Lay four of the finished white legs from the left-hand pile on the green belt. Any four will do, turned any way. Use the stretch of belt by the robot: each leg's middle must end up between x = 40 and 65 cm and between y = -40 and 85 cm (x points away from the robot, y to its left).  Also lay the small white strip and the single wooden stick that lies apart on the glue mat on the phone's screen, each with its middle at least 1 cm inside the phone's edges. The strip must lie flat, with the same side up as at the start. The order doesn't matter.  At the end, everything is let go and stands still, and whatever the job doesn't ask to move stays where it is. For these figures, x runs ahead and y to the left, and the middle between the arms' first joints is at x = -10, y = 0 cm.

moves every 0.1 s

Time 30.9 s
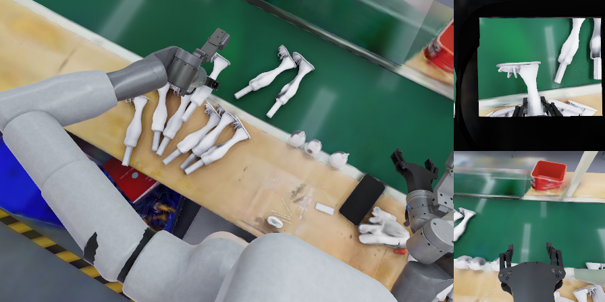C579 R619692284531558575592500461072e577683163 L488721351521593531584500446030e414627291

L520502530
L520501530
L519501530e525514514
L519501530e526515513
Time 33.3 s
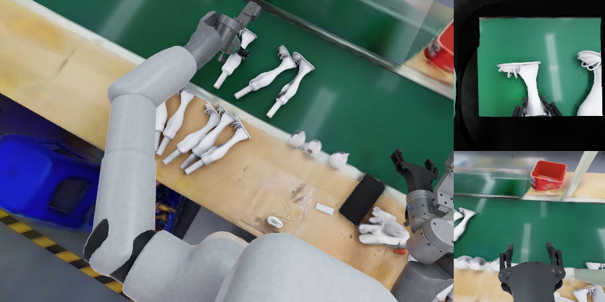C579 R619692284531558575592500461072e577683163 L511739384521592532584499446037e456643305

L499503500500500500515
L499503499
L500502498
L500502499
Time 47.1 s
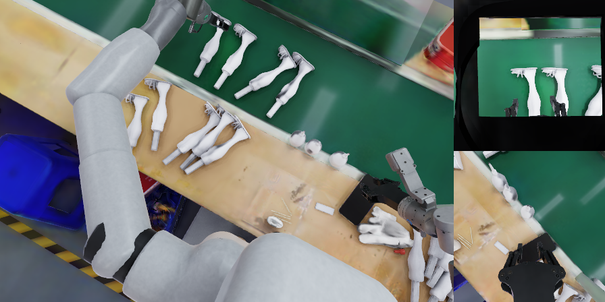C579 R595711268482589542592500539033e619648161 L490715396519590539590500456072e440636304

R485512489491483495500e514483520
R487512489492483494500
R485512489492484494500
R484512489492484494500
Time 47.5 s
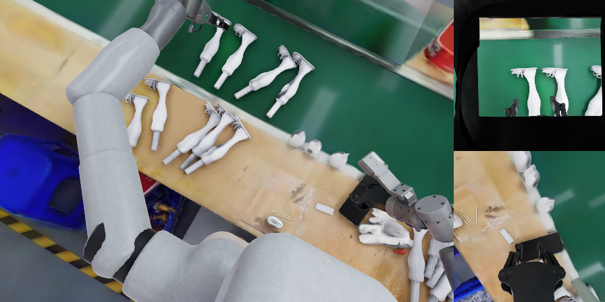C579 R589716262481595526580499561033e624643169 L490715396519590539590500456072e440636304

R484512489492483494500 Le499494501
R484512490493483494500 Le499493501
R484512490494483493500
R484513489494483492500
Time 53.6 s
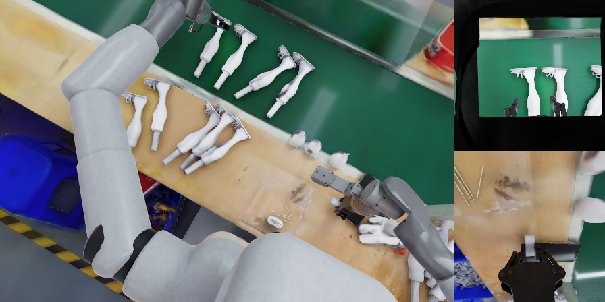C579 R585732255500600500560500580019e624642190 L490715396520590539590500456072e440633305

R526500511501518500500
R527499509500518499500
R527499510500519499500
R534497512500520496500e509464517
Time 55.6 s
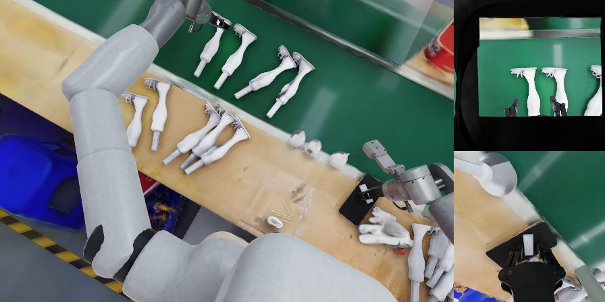C579 R608738263500600500594500534033e627628198 L490715396520590539590500456072e440633305

hold
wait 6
R499488500
R498476500
R487477501501499500495
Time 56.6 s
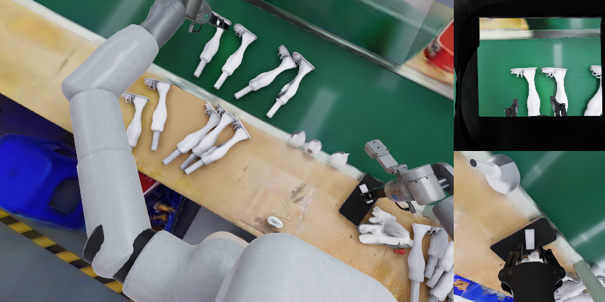C579 R607733262501600500594500534032e627627197 L490715396520590539590500456072e440633305

R476484499501498500495e501490503
R467493495500498501490e499493508
R468497496500497499490
R466500495500497500490
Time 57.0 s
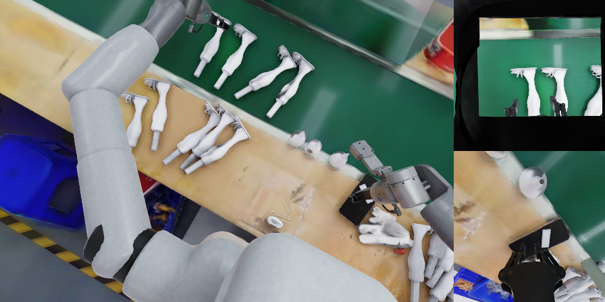C579 R594730261501600500593499536020e627625199 L490715396520590539590500456072e440633305

R465500494500498501490
R465500495500498500492e496495517
R464500496500497500495e494490522
R468500495500497499500
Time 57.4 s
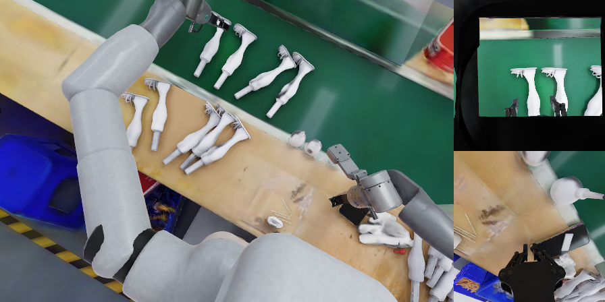C579 R580730259500600500592500538011e625625206 L490715396520590539590500456072e440633305

R468500495500497500500
R466500494500497500500
R466501494e489495524
R465501493500497500500e488494525
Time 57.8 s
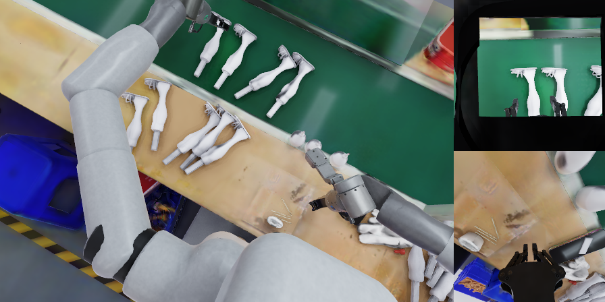C579 R566730256500600500592500540010e621626214 L490715396520590539590500456072e440633305

R468500495500496500500
R470500495
R474500496
R478500496500498500500
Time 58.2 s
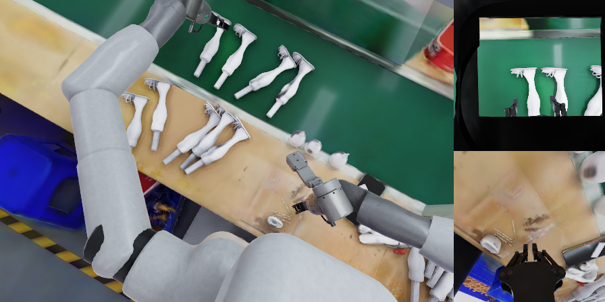C579 R554730255500600500590500543010e617626221 L490715396520590539590500456072e440633305

R488500498
R490500498
R490501499
R489501498
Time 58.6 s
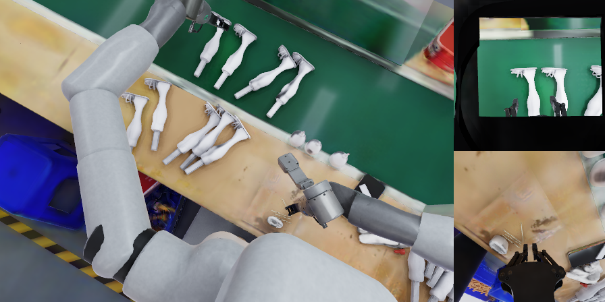C579 R550730254500600500590500544010e615627224 L490715396520590539590500456072e440633305

R491500499
R492500499501499500500
R492500499
R492500499
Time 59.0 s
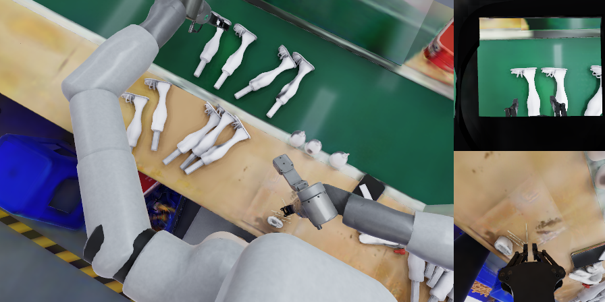C579 R547730253500600500590500544010e613628226 L490715396520590539590500456072e440633305

R492500499
R495500500
R498499501
hold
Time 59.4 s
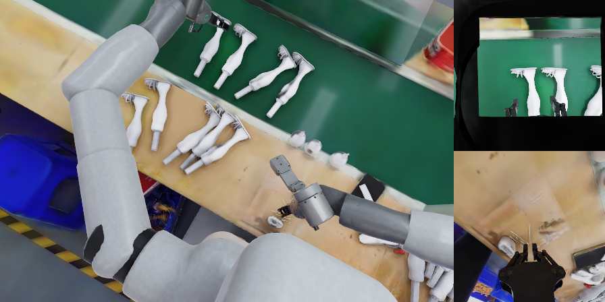C579 R545730253500600500590500545010e612628227 L490715396520590539590500456072e440633305

hold
R500509501
R500518501
R500525499
R500527499
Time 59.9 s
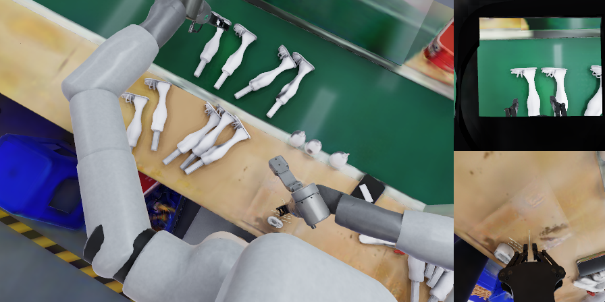C579 R545737254500600501589500545010e611633227 L490715396520590539590500456072e440633305

R500519499
R500511498
R500506499
R500505499
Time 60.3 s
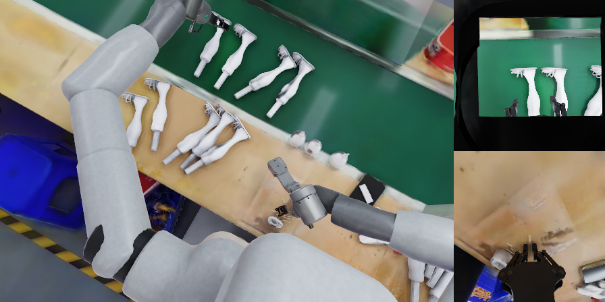C579 R545742254500600501590500545010e610636227 L490715396520590539590500456072e440633305

R500503500
R500503500
R500503500499500500495e500506497
R500503499499500500495e500506497
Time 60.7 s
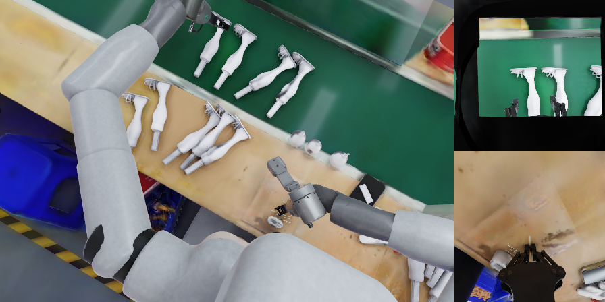C579 R545742254500600500589500545003e610637226 L490715396520590539590500456072e440633305

R500503499500500500495
hold
hold
hold
R501494499500500500507
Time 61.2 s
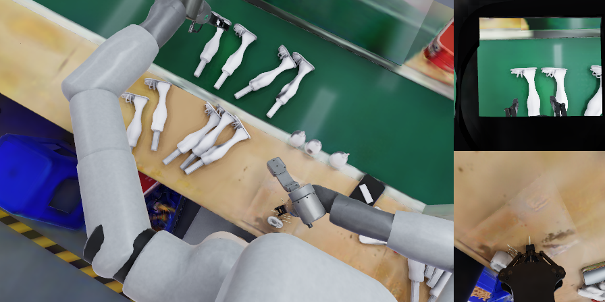C579 R545742253500600500589500545001e610637226 L490715396520590539590500456072e440633305

R501487499
R501477501
R501470502
R501480503
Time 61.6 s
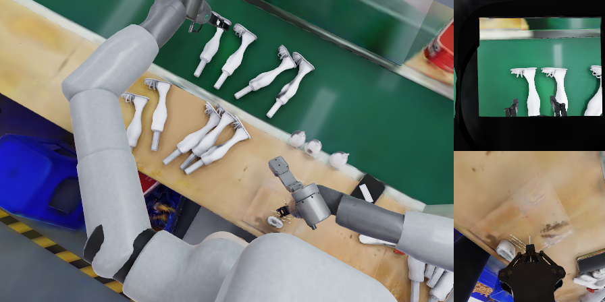C579 R545734253500600500589500545001e612632226 L490715396520590539590500456072e440633305

R501494503
hold
hold
R513499500500498500500
R526499500500495500500
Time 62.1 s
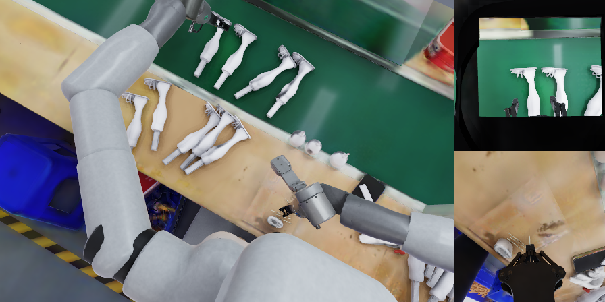C579 R548733253500600500588500548001e614631224 L490715396520590539590500456072e440633305

R535499499500495500500
R536499498500494500500
R537499498499494499500
R536499497499495499500e513482483
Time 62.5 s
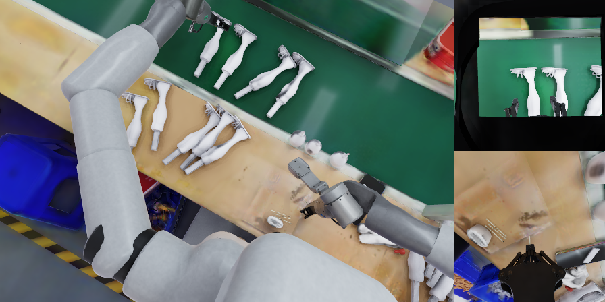C579 R562732253500600500583500556001e621626215 L490715396520590539590500456072e440633305

R536499498500495500500e511478485
R538498499500494499500
R538498498500494499500
R538499499500495500500
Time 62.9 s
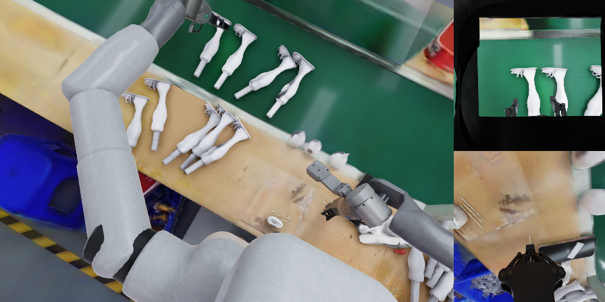C579 R577732252499600500577500564001e625619208 L490715396520590539590500456072e440633305

R538499498500495500500e505477489
R538498499500495499500e504478491
R525498500500497498500
R520501500500498499500
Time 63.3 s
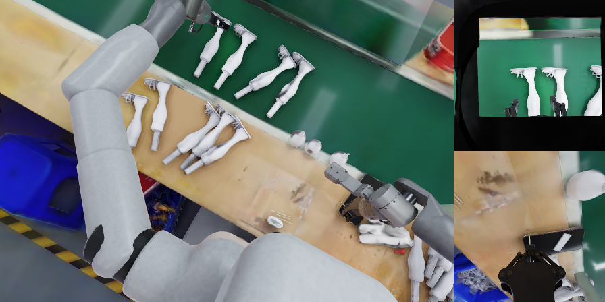C579 R588732252500600501573500569001e626612204 L490715396520590539590500456072e440633305

R520502499500496500500
R524502499499497500500
R515501499e504505488
R509505500e504513489
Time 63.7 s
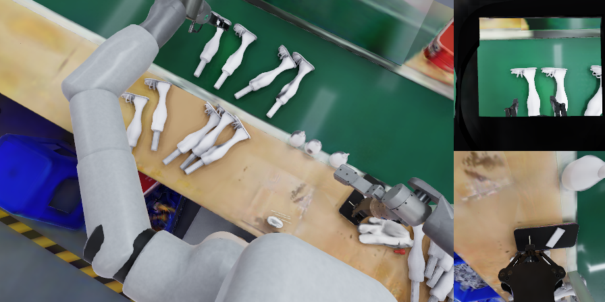C579 R596733251500600500570500572001e627612202 L490715396520590539590500456072e440633305

R502510499500500501500
R503510499
R504508499
R503508499e501510496
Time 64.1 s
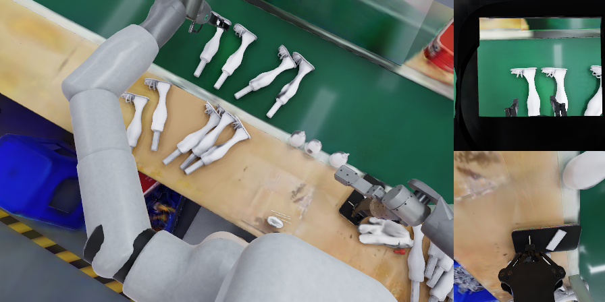C579 R597736252500600500569500572001e627614201 L490715396520590539590500456072e440633305

R503508499500499500500e501512495
R502508499
R502507499
R501503500500500500514
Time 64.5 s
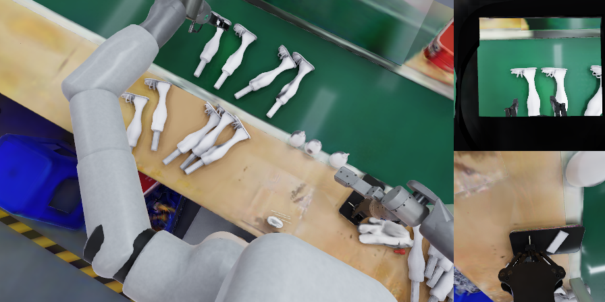C579 R598739251500600500569500572002e628618200 L490715396520590539590500456072e440633305

R500501500500500500513
R500500500500500500509
hold
hold
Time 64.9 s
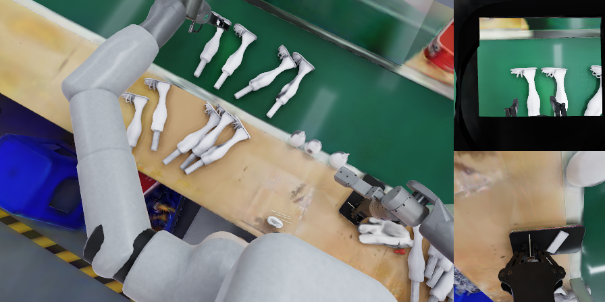C579 R598739251500600500569500572013e628617200 L490715396520590539590500456072e440633305

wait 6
R500490500
R500479500
R500467501503500503540
R500460502505500505540
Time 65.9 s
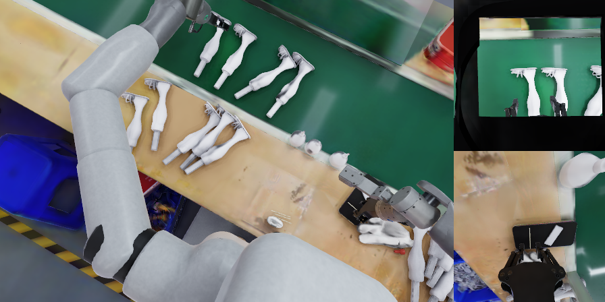C579 R597729251497600502569500573035e629613194 L490715396520590539590500456072e440633305

R501458501508500508540
R500457502510500510528e504493445
R502474500506501506516e502502463
R500491502502501502506
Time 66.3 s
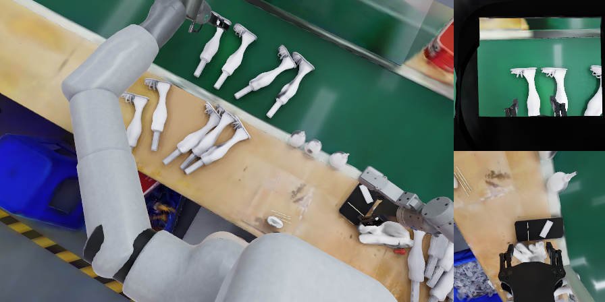C579 R598716252488598512569500573071e630609179 L490715396520590539590500456072e440633305

hold
hold
hold
hold
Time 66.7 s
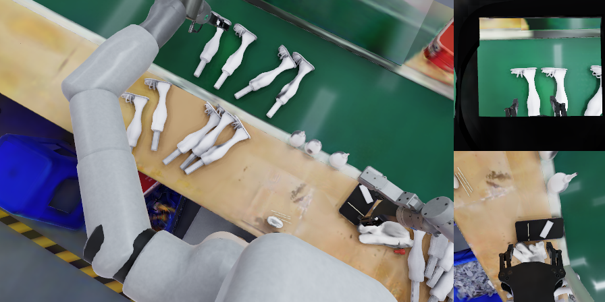C579 R598716252487598512569500573072e630609179 L490715396520590539590500456072e440633305

hold
hold
hold
hold
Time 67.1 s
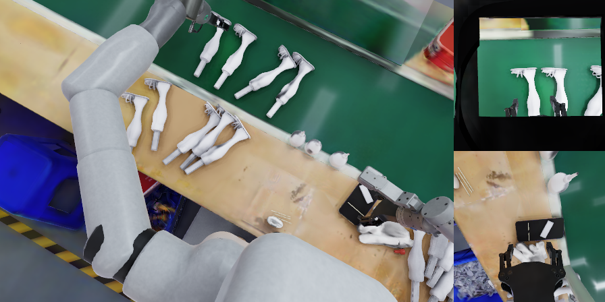C579 R598716252487598512569500573072e630609180 L490715396520590539590500456072e440633305

hold
hold
hold
hold
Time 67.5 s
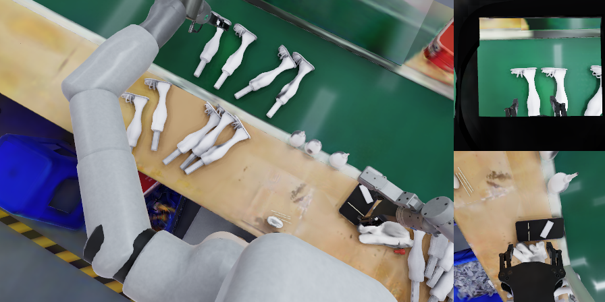C579 R598716252487598512569500573072e630609180 L490715396520590539590500456072e440633305

done
